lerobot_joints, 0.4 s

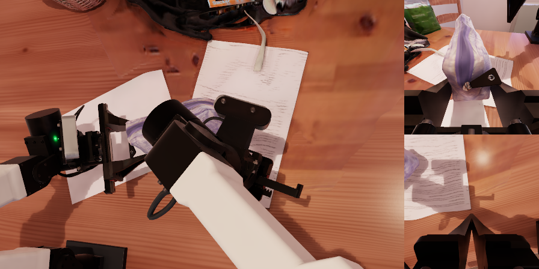R joints 51 99 81 -72 2 67, 192 -66 136, 1 -2 -100, -30 -95 2, 0. L joints 4 89 26 6 71 53, 253 157 94, 23 -93 -28, -97 -24 1, 53. Camera 150 -250 744, 16 41 -90, 7 -91 -40
{"right_j1.pos": 51.1, "right_j2.pos": 99.0, "right_j3.pos": 80.8, "right_j4.pos": -71.8, "right_j5.pos": 2.4, "right_j6.pos": 66.8, "right_grip.pos": 0, "left_j1.pos": 3.8, "left_j2.pos": 89.2, "left_j3.pos": 26.0, "left_j4.pos": 5.8, "left_j5.pos": 70.5, "left_j6.pos": 53.1, "left_grip.pos": 60}

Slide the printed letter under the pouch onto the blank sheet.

{"right_j1.pos": 54.9, "right_j2.pos": 88.1, "right_j3.pos": 58.9, "right_j4.pos": -46.2, "right_j5.pos": 6.6, "right_j6.pos": 36.2, "right_grip.pos": 0, "left_j1.pos": 23.9, "left_j2.pos": 83.8, "left_j3.pos": 28.3, "left_j4.pos": -11.8, "left_j5.pos": 70.6, "left_j6.pos": 62.3, "left_grip.pos": 14}
